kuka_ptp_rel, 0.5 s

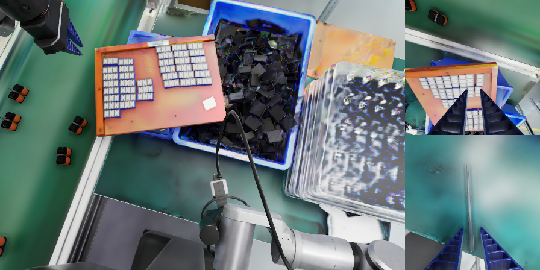R joints -46 -46 75 -133 -37 89 -22, 195 -105 13, 16 8 -98, 44 -90 0, 29. L joints -81 64 -48 -52 88 99 -27, 484 351 256, 2 -8 -100, 95 32 0, 22. Camera 213 -37 820, 24 6 -97, 26 -97 0

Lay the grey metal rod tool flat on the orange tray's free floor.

R: PTP_REL {A1 -0.02, A2 0.00, A3 0.01, A4 0.00, A5 0.03, A6 -0.09, A7 0.06}
R: GRIP(0.0)
L: GRIP(22.0)
